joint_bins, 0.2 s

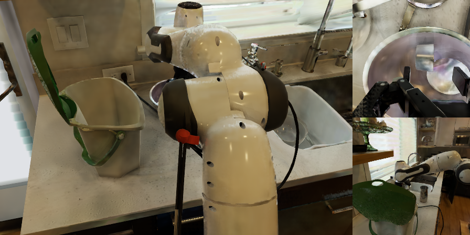R joints -2 33 -3 -81 4 121 -41, 742 -45 97, 11 1 -99, -57 82 -6, 58. Camera -165 145 770, 75 -14 -64, -17 -98 1

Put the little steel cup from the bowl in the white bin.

128 130 128 127 128 132 127 176
